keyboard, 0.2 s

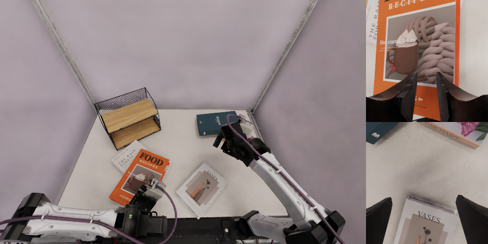R 232 625 376, 22 71 67, 89 14 -44, 88. L -143 705 192, 3 52 85, 85 44 -30, 29. Camera 836, 3 77 64, 100 -3 0

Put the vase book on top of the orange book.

L> d21 f6 s8 i3 e6 j4 x1
